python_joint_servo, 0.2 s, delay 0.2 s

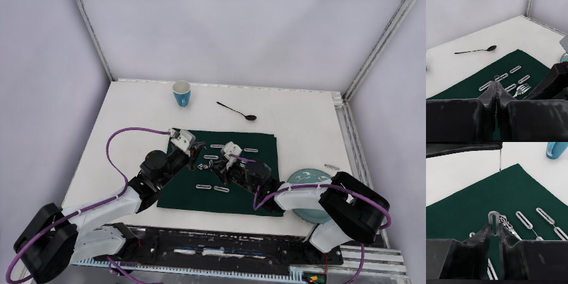R joints 50 88 28 49 -2 -1, 262 21 129, 60 78 -19, 79 -61 0, 12. L joints -40 64 26 38 -1 1, 289 64 220, 77 -64 -2, -64 -77 0, 1. Camera -162 28 930, 55 0 -84, 1 -100 1
right.servo_j([0.869, 1.539, 0.494, 0.849, -0.027, -0.009])
right.gripper.move(0.012)
left.servo_j([-0.704, 1.118, 0.447, 0.657, -0.019, 0.010])
left.gripper.move(0.001)

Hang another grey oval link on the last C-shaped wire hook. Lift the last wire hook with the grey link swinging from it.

right.servo_j([0.878, 1.510, 0.516, 0.962, 0.023, -0.012])
right.gripper.move(0.005)
left.gripper.move(0.000)
